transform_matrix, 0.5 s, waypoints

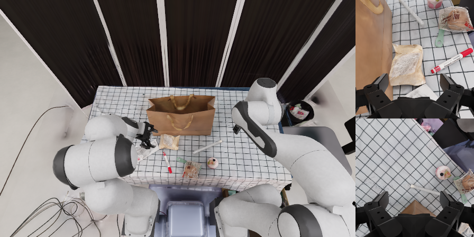R 370 -274 308, -6 1 -100, -68 73 5, 85. L 367 195 126, 5 -63 -77, -99 8 -13, 85. Camera -95 27 1182, 50 3 -86, 4 -100 -1
right matrix: -0.727 -0.684 -0.063 0.370 -0.685 0.728 0.010 -0.274 0.039 0.050 -0.998 0.308; gripper: 0.085
left matrix: -0.142 -0.989 0.050 0.367 -0.769 0.078 -0.634 0.195 0.623 -0.129 -0.772 0.126; gripper: 0.085

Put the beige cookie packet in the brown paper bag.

right matrix: -0.640 -0.766 -0.059 0.360 -0.766 0.642 -0.020 -0.293 0.053 0.032 -0.998 0.262
left matrix: -0.011 -0.999 0.040 0.376 -0.730 -0.020 -0.683 0.180 0.683 -0.037 -0.729 0.108
